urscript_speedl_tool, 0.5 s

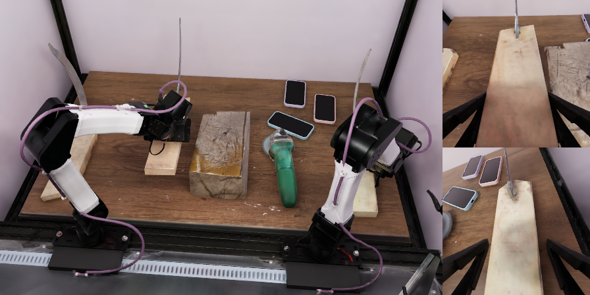R 441 996 959, -5 67 74, 96 23 -15, 87. L -150 901 987, 3 69 72, 100 1 -5, 81. Camera 1045, 0 70 71, 100 0 0

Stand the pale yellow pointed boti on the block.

speedl(in_tool([-0.004, -0.017, 0.002, 0.00, 0.00, 0.00]), a=5) # right
rq_move(1) # right
speedl(in_tool([-0.009, -0.064, 0.095, 0.00, 0.01, -0.04]), a=5) # left
rq_move(138) # left
